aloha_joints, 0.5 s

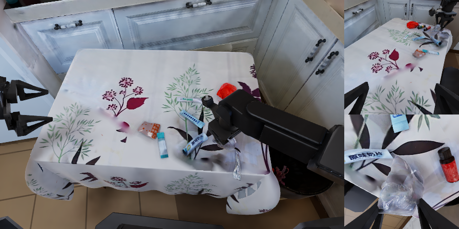R joints -124 41 115 -108 -116 -16 82, 510 -183 76, -1 -1 -100, 68 -74 0, 48. L joints 48 -66 -7 96 111 -34 -79, 502 333 195, 46 -79 -42, -87 -50 0, 99. Torso joints 300. Base. Camera 209 -78 677, 52 9 -85, 11 -99 -4
[0.831, -1.155, -0.123, 1.669, 1.946, -0.589, -1.383, 0.99, -2.162, 0.724, 2.009, -1.884, -2.019, -0.288, 1.434, 0.48, 0.300, 0.000, 0.000, 0.000]

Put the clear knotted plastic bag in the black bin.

[0.831, -1.155, -0.123, 1.669, 1.946, -0.589, -1.383, 0.99, -2.174, 0.724, 2.012, -1.879, -2.029, -0.285, 1.426, 0.03, 0.300, 0.000, 0.000, 0.000]
